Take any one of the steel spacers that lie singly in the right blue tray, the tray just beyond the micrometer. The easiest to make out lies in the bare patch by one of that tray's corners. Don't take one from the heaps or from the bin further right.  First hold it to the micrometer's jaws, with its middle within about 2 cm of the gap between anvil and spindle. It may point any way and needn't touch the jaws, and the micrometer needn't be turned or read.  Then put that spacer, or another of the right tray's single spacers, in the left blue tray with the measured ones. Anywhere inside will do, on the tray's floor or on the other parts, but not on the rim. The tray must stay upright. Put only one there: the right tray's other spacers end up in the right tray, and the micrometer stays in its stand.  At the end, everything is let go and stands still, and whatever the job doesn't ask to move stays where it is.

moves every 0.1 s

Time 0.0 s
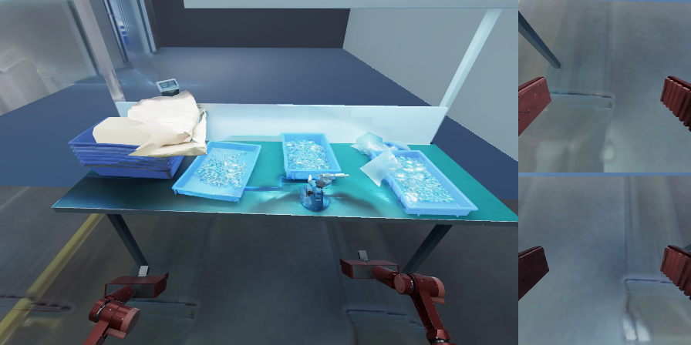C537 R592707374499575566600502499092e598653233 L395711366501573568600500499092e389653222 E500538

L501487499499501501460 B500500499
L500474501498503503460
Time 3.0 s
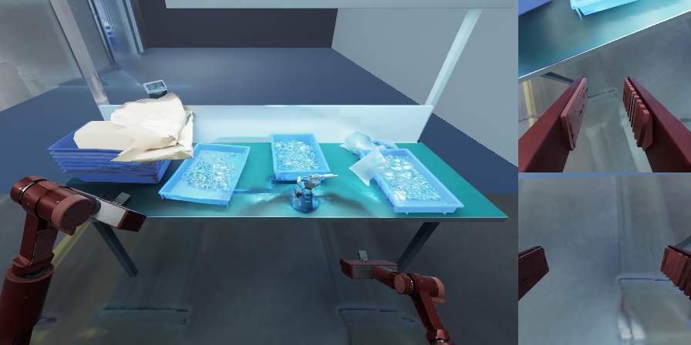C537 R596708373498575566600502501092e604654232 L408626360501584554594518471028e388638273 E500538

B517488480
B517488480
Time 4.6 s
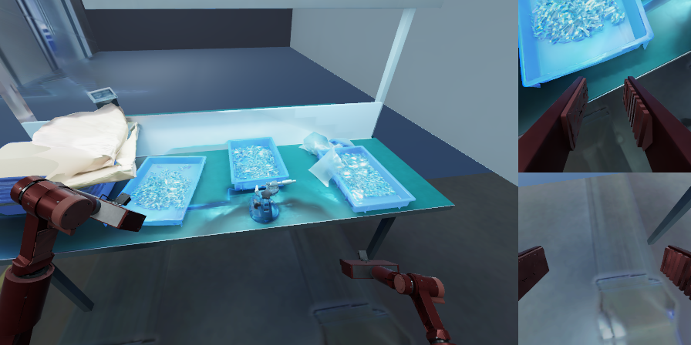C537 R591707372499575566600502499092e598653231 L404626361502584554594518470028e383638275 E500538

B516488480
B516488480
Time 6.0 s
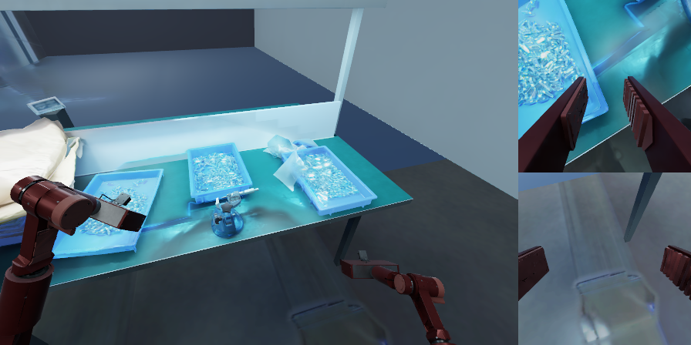C537 R594708374498575566600502500092e602654233 L407626361501584554594518471028e386639274 E500538

B517489480
B517489480
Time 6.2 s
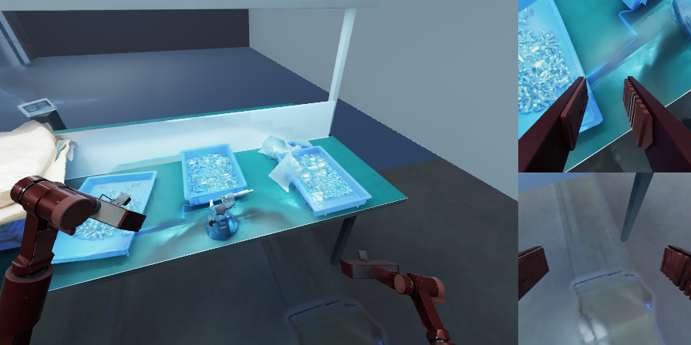C537 R596709374499575566600502499092e603654232 L409627363502584554594518470028e387639276 E500538

B517489480
B517489480
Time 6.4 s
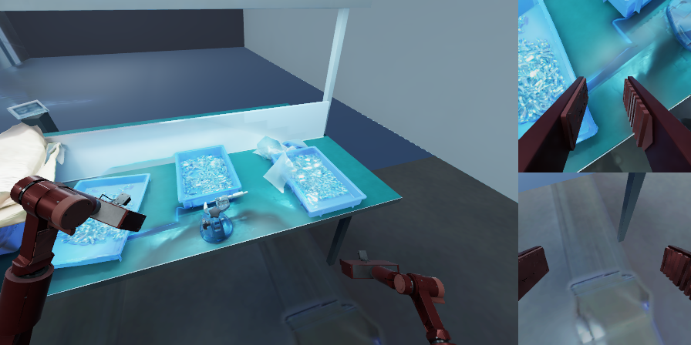C538 R596709376497575566600502502092e606655235 L409627360500584554594518472028e390640273 E500538

B517488480
B517488479
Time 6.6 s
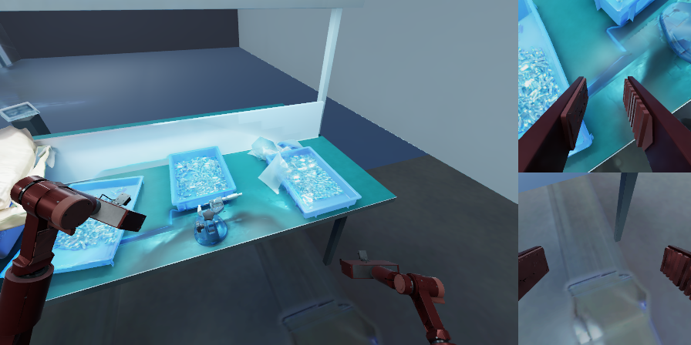C537 R595709375497575566600502501092e605655233 L408627360501584554594518472028e389639273 E500538

B517488480
B517489480
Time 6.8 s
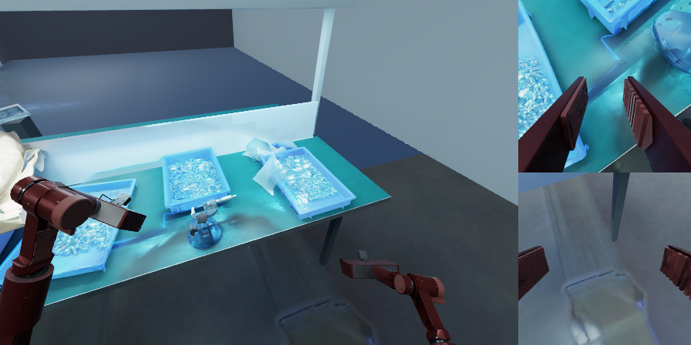C537 R592709372499575566600502499092e598655230 L405628362502584554593518469028e383640275 E500538

B517489480
B516489480
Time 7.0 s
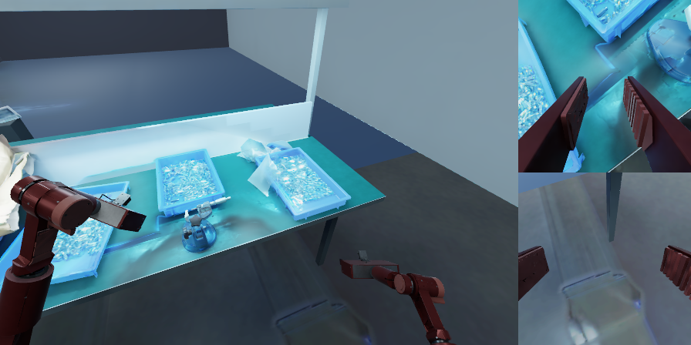C538 R600711377498575566600502500092e608656235 L413629364501584554594518470028e392641277 E500538

B516489480
B516489480
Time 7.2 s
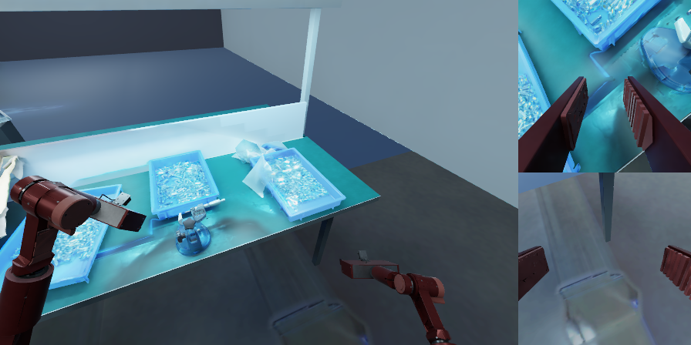C537 R601708370499575566600502500092e608654229 L413626359502584554594518470028e392639272 E500538

B517489480
B517489480
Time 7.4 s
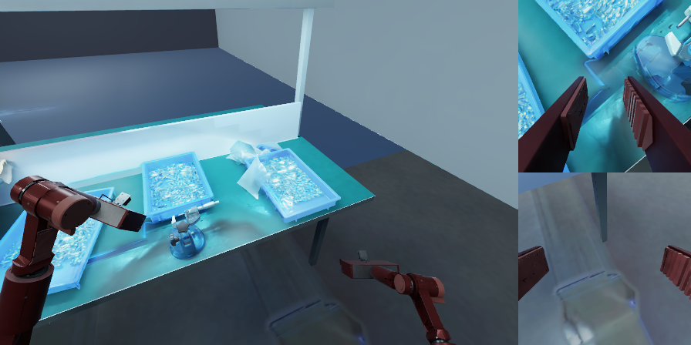C537 R595708380498575566600502500092e603653239 L408626367501584554594518470028e387638281 E500538

B517489480
B513492485
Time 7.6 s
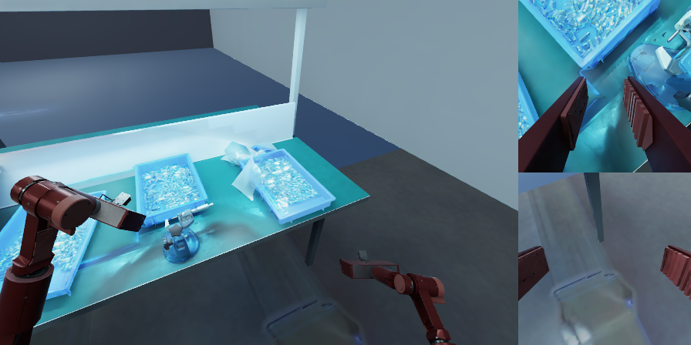C538 R597708374498575566600502501092e606653233 L410626360501584554594518471028e390638273 E500538

B509495491
B505498495
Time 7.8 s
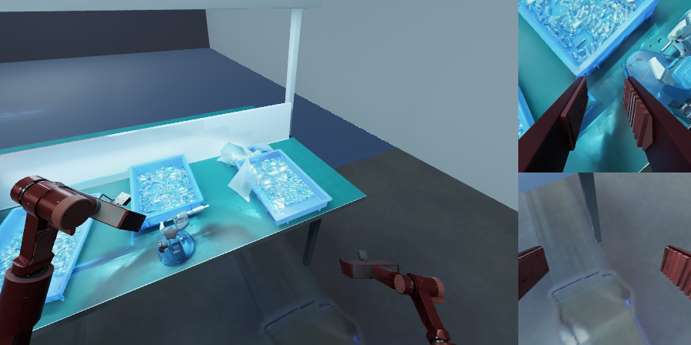C538 R598708372497575566600502502092e609654230 L411626356500584554594518472028e392638269 E500538

hold
hold
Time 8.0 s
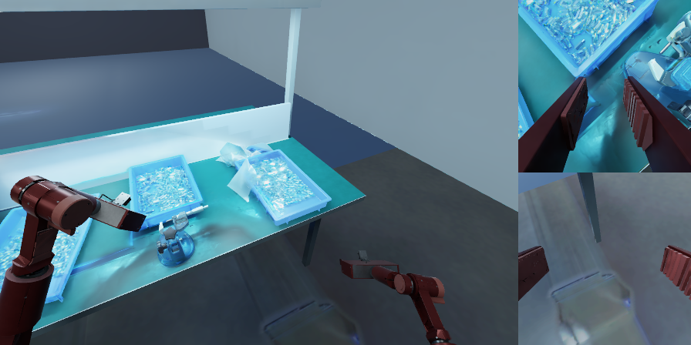C538 R598708372497575566600502502092e609654230 L411626356501584554594518472028e392638269 E500538

hold
L497505511497503500490
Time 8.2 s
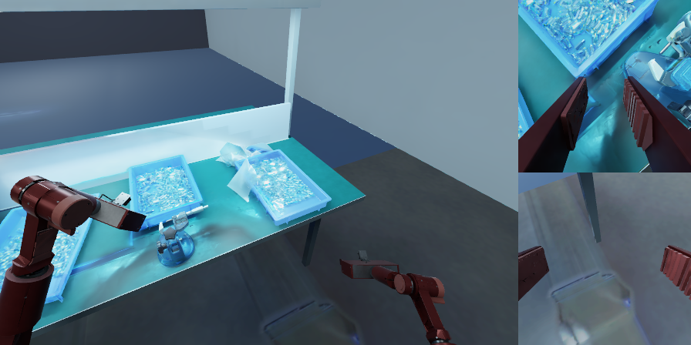C538 R598708372497575566600502502092e609654230 L411627357501585553594518471025e392638270 E500538

L495509522493505501490
L493513533489507502500
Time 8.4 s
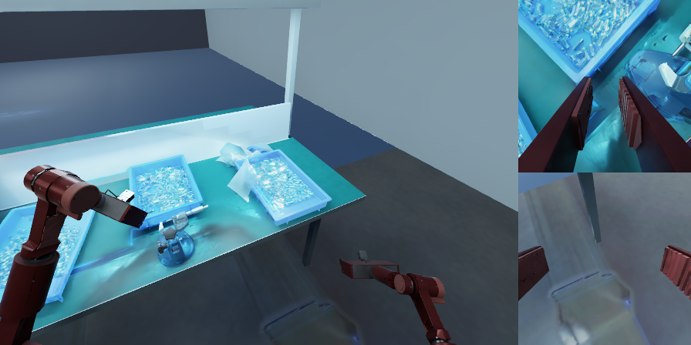C538 R598708372497575566600502502092e609654230 L410630362502588547592517465020e391635274 E500538

L492517541486509502500
L489519548484510503500
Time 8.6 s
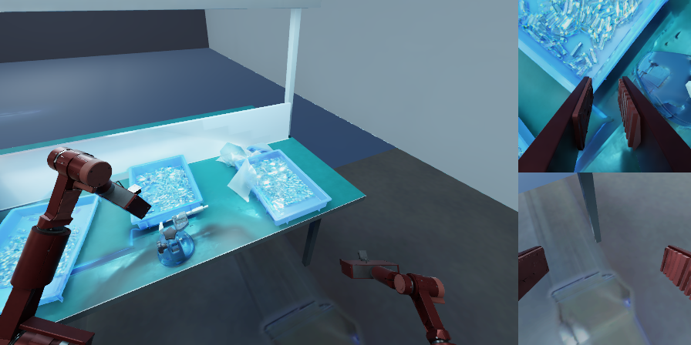C538 R598708372497575566600502502092e609654230 L408635372503593536589514456020e390628282 E500538

L488520554483511503500
L489523552483510503500
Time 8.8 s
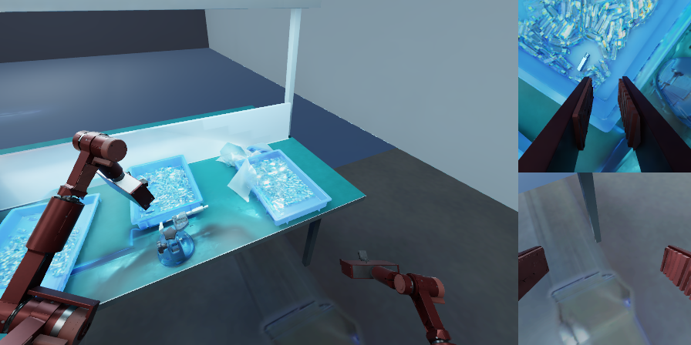C538 R599708372497575566600502502092e609654230 L405640383503597523584510447020e391618292 E500538

L490525548483510503500
L493527530484509503500
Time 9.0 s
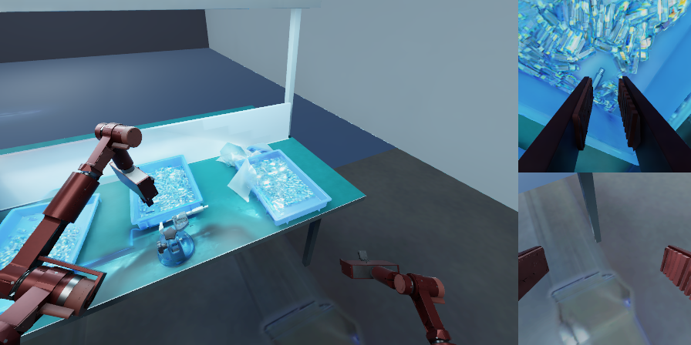C538 R599708372497575566600502502092e609654230 L403646393502599511580504440020e394606301 E500538

L498527514487508502500
L501522506493505501500
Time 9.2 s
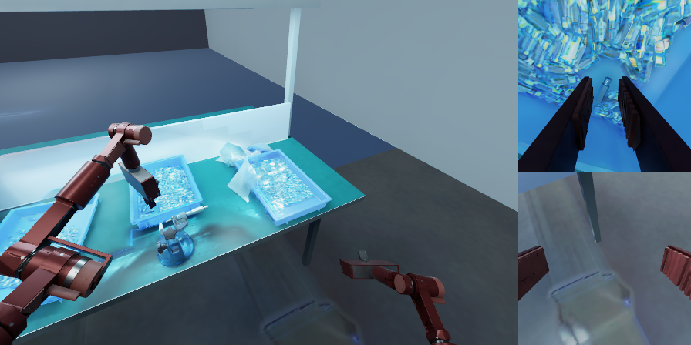C537 R599708372497575566600502502092e609654230 L402653395501600502576500435020e397599305 E500538

L501517502
L501509500
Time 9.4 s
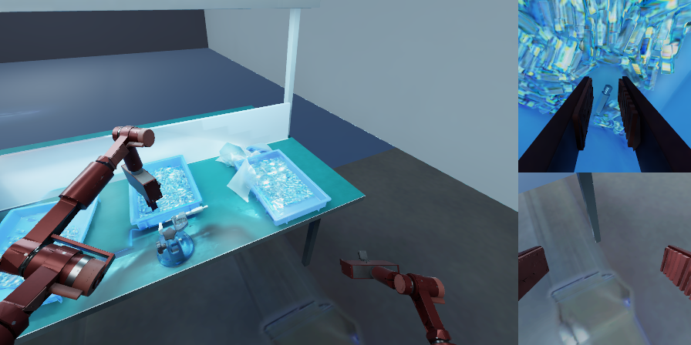C538 R599708372497575566600502502092e608654230 L403655395501600501576500435020e398599306 E500538

L500502499
hold
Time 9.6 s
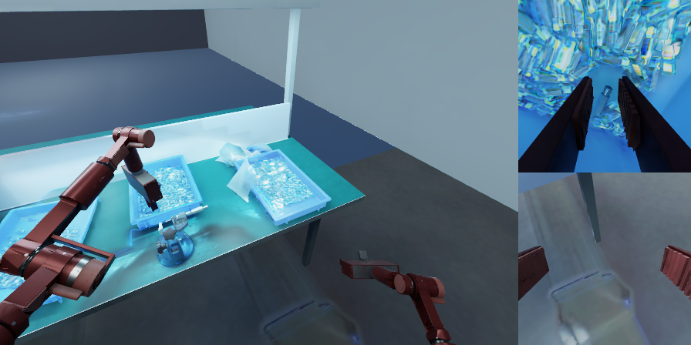C538 R599708372497575566600502502092e608654230 L403655395502600501576500435020e398599305 E500538

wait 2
L500501500
L499502499499499500500
L498502498
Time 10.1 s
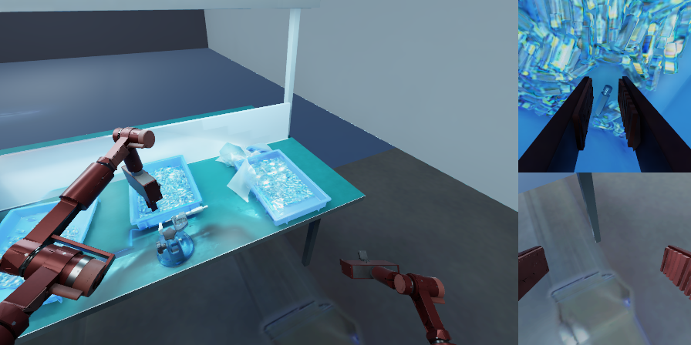C538 R599708372497575566600502502092e608654230 L402656395501600500576499435020e398599305 E500538

L498502498
L498502498500499500500
